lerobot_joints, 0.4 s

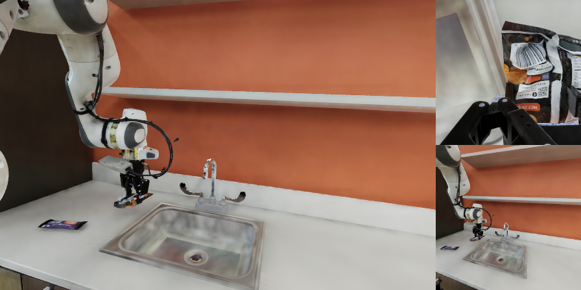R joints 10 26 2 -119 0 147 25, 584 139 80, 3 4 -100, 26 97 4, 58. Camera -86 -366 436, 95 26 -16, 27 -96 5
{"j1.pos": 10.4, "j2.pos": 26.0, "j3.pos": 2.4, "j4.pos": -118.7, "j5.pos": 0.3, "j6.pos": 146.9, "j7.pos": 24.9, "grip.pos": 66}

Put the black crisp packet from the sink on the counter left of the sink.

{"j1.pos": 16.5, "j2.pos": 30.2, "j3.pos": 2.6, "j4.pos": -112.5, "j5.pos": -1.2, "j6.pos": 143.6, "j7.pos": 33.2, "grip.pos": 66}
